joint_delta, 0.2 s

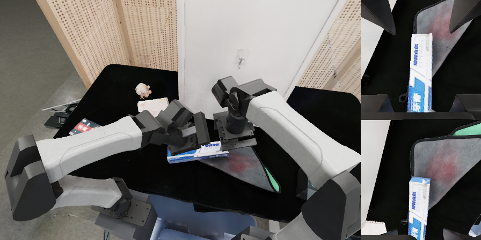R joints 41 95 89 -74 12 105, 260 -21 177, 26 -6 -96, -88 -42 -22, 73. L joints -36 65 47 -36 5 32, 225 94 126, 42 -42 -81, -88 -40 -25, 28. Camera -114 -3 725, 59 18 -78, 28 -96 -1

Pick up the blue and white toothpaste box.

R499497503504508502501 L500500500500500500502
